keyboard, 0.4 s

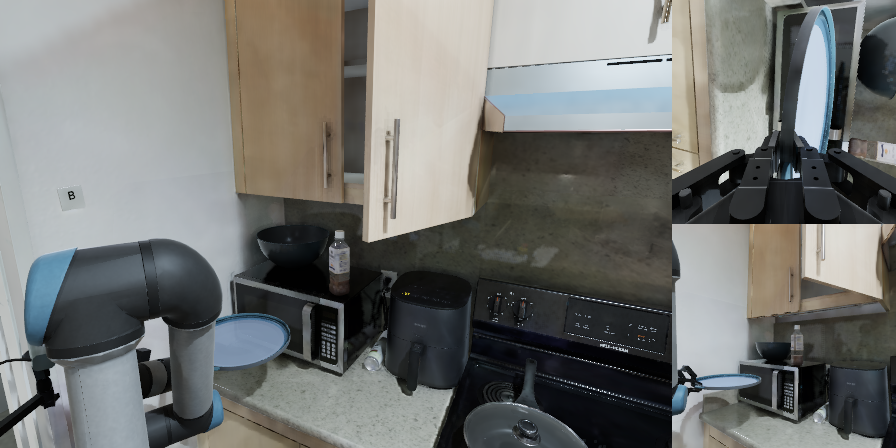R -339 584 863, 40 37 84, 15 -93 34, 10. Camera 806, 0 23 97, 100 0 0

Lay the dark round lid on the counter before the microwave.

> a2 f19 w16 k1 q1 x10
